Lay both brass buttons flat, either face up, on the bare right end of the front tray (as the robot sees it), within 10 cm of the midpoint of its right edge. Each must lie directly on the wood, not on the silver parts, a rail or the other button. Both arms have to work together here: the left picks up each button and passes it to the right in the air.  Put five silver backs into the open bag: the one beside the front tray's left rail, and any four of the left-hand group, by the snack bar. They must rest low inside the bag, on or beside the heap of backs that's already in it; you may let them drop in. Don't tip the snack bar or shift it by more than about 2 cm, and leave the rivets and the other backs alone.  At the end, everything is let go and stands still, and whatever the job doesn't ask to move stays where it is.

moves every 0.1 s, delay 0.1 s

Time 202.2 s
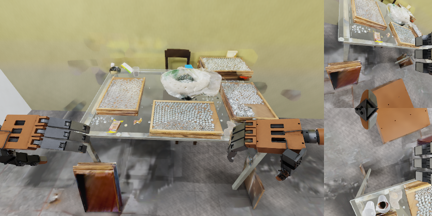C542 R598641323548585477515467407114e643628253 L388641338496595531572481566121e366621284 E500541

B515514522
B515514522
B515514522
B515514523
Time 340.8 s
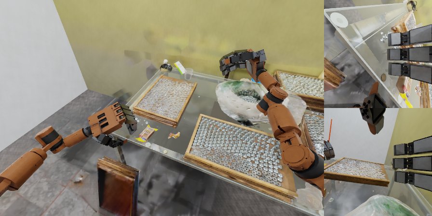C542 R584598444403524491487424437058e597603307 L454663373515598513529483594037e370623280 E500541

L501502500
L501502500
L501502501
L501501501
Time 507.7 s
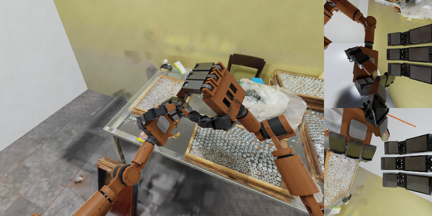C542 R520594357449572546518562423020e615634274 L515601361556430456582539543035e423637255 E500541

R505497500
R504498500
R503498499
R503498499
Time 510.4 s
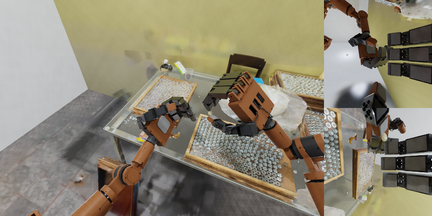C542 R548605355460582540501544410020e629637251 L515601361556430456582539543035e422637256 E500541

R565534477485517493500e531486433
R560528474486516492500e531479436
R550521473488513492500e528474445
R539514476491510493500e523474456
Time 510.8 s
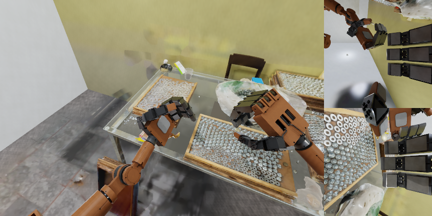C542 R574618346477593528482525405020e642632225 L515601361556430455582539543035e422637256 E500541

R527509481494507494500e517478469
R515505488497504496500e510486482
R505502495e504494493
hold
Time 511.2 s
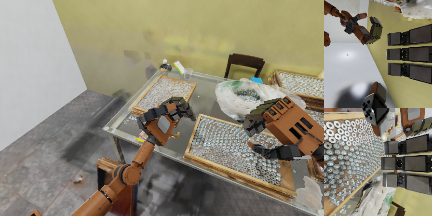C542 R583621340486596523475519405020e648624213 L515601361556430456582539543035e422637256 E500541

hold
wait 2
R512507499498501500500e500497494
R540526492495505499500e497492479
R572545481491510497500e493485461
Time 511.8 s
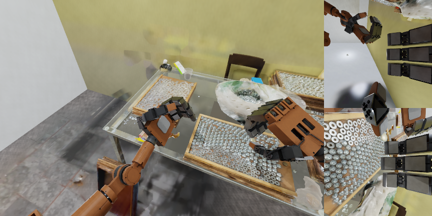C542 R587624339486597521474517405020e648623210 L515601361556430456582539543035e422637256 E500541

R587552467489512497500e492479455
R585547459490511496500e492476458
R557529467494507497500e495482472
R522511485498502499500e498492489
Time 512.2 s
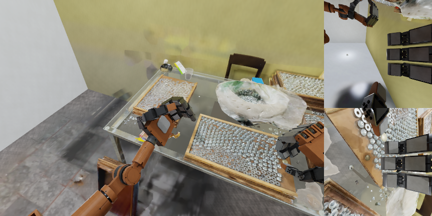C542 R622643327495599510459507409020e646616195 L516601360556430455582539543035e422637256 E500541

R504502496
hold
hold
hold
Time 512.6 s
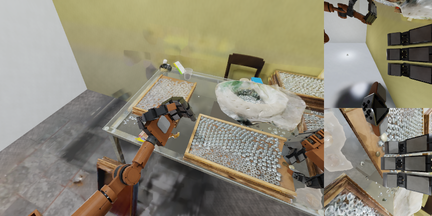C542 R625645324496600509459506409020e645614192 L515601361556430456582539543035e422637256 E500541

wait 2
R501501499
R501502499
R501502500
R501502500499501500500
R501502499
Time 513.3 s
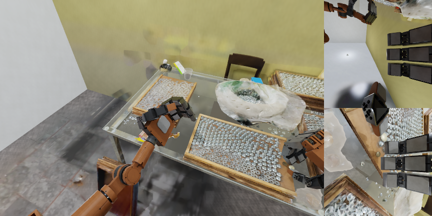C542 R625645324495600509459506409020e645614192 L515601361556430455582539543035e422637256 E500541

R502502499
R501502499
hold
R500502500
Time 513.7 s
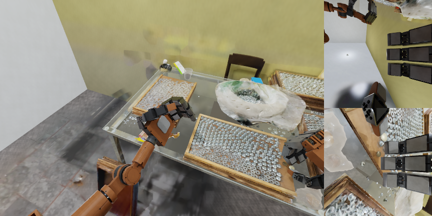C542 R625646324495600508458505409020e645614192 L515601361556430455582539543035e422637256 E500541

R500502500
R500502500
R500503500
R500503500
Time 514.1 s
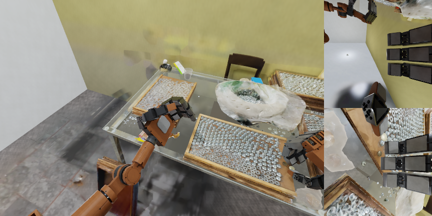C542 R626646324495600508458505409020e645614192 L515601361556430455582539543035e422637256 E500541

R500502500
R500502500
R500502500
R500503500
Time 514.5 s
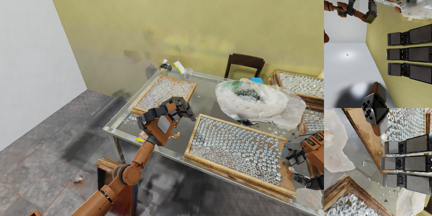C542 R626647324495600508458505409020e644615192 L515601361556430455582539543035e422637256 E500541

R500503500
R500502500
R500502500
R500503500
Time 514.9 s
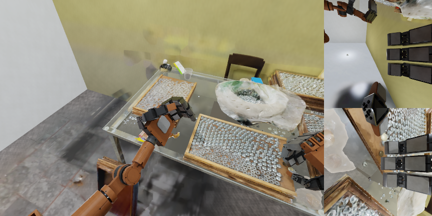C542 R626648324495600508458505409020e644615193 L515601361556430455582539543035e422637256 E500541

R500503500
R500503500
R500502500
R500502500
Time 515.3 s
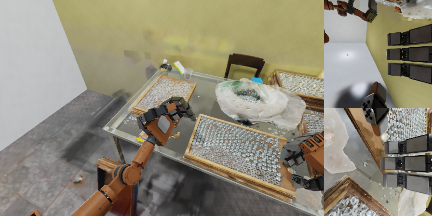C542 R626650324495600508458505409020e644616193 L515601361556430455582539543035e422637256 E500541

R500502500
R500503500
R500503500
R500502500
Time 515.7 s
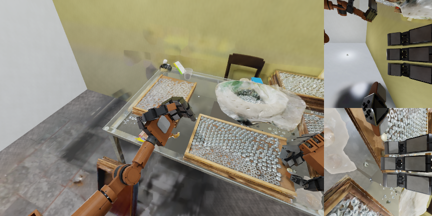C542 R626650324495600508458505409020e643616193 L515601361556430455582539543035e422637256 E500541

R500502500
R500503500
R500503500
R500503500
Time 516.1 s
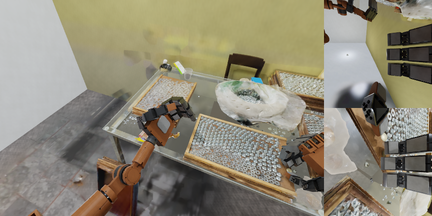C542 R626651324495600508458505409020e643617193 L515601361556430455582539543035e422637256 E500541

R500502500
R500502500
R500503500
R500503500
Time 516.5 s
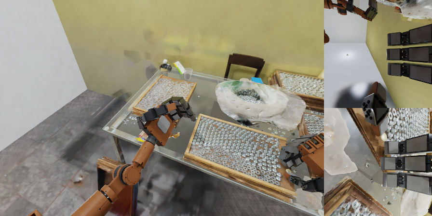C542 R626653324495600508458505409020e643617194 L515601361556430455582539543035e422637256 E500541

hold
R500501500
R500501500
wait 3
R500502500
R499503500
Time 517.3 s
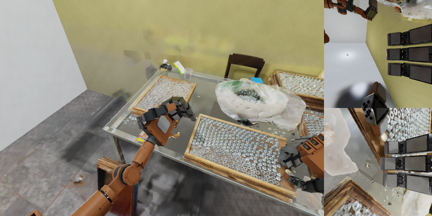C542 R626653324495600508458505409020e642618194 L515601361556430455582539543035e422637256 E500541

hold
hold
R501500499500500500509
R501499499500500500509
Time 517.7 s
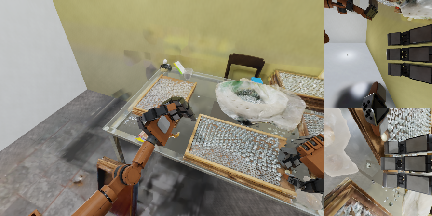C542 R626654324495600508458505409023e642618194 L515601361556430455582539543035e422637256 E500541

R501497498
R501496497
R502493496
R503491496
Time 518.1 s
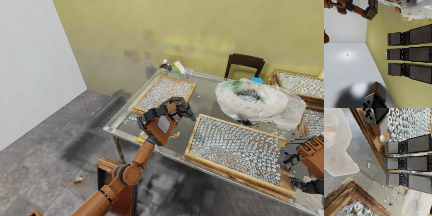C542 R626654323495600508458505409028e642617193 L515601361556430455582539543035e422637256 E500541

R502488497500500500505
R501485497500500500505
R501478498500500500510
R501474500500500500511
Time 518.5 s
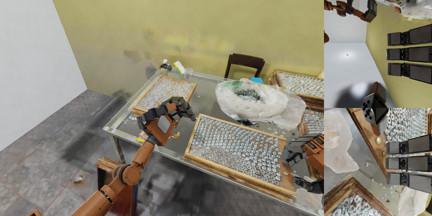C542 R626648322495600508458505409037e644614191 L515601361556430455582539543035e422637256 E500541

R501468500500500500516
R501466500500500500514
R502460496500500499533
R504456492500500499528
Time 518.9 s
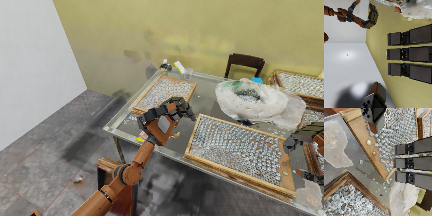C542 R627632321495600508458505409078e649605188 L515601361556430456582539543035e422637256 E500541

R506459489500500500536
R507461488500501500527
R504478493500501500509
R502495498
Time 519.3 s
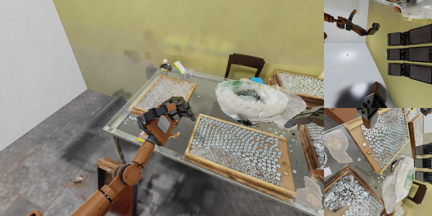C542 R628617317495600509458506409114e652597184 L515601361556430455582539543035e422637256 E500541

Re503495500
Re503495500
hold
hold
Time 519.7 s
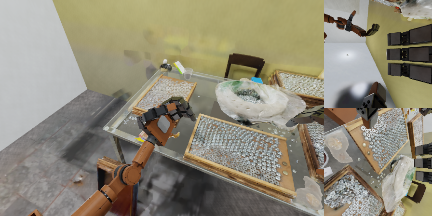C542 R628616317495600509458506409114e652595183 L515601361556430456582539543035e422637256 E500541

hold
hold
hold
hold
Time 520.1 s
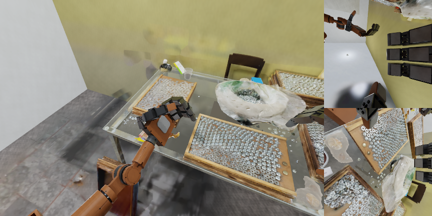C542 R628616317495600509458506409114e652595183 L515601361556430456582539543035e422637256 E500541

hold
hold
hold
hold
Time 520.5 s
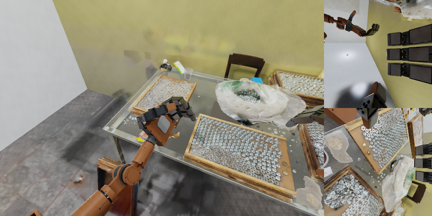C542 R628616317495600509458506409114e652595183 L515601361556430456582539543035e422637256 E500541

hold
hold
hold
hold
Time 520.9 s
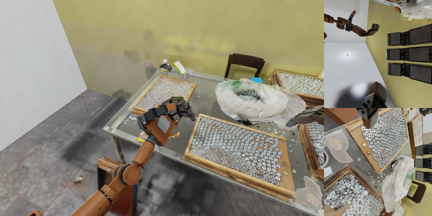C542 R628616317495600509458506409114e652595183 L515601361556430456582539543035e422637256 E500541

done
